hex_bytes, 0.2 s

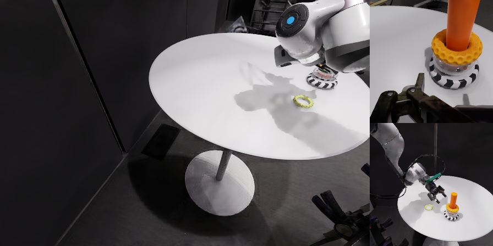R 486 318 590, 72 54 44, 52 1 -85, 88. Camera 415, 1 73 69, 100 -1 0

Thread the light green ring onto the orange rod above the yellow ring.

6EE8697428298147E9000
